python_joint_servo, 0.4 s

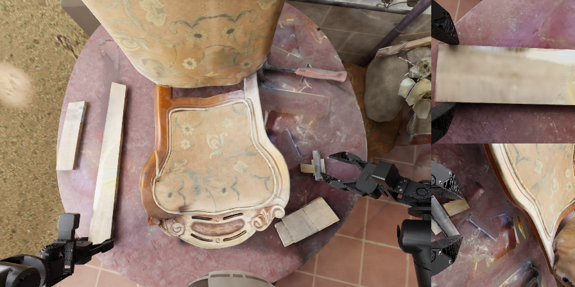R joints 24 -44 -22 -125 -6 34 66, 369 -312 122, 38 56 -73, 86 -51 6, 56. L joints -1 116 -71 -127 100 7 13, 103 482 11, 7 1 -100, -3 -100 -1, 83. Camera 302 5 890, 18 6 -98, 1 -100 -6
right.servo_j([0.413, -0.772, -0.380, -2.174, -0.104, 0.591, 1.154])
right.gripper.move(0.056)
left.servo_j([-0.011, 2.024, -1.243, -2.220, 1.749, 0.123, 0.228])
left.gripper.move(0.083)

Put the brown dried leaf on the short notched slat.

right.servo_j([0.249, -0.902, -0.162, -1.969, -0.088, 0.381, 1.258])
left.servo_j([-0.021, 2.074, -1.254, -2.253, 1.753, 0.116, 0.206])
left.gripper.move(0.092)
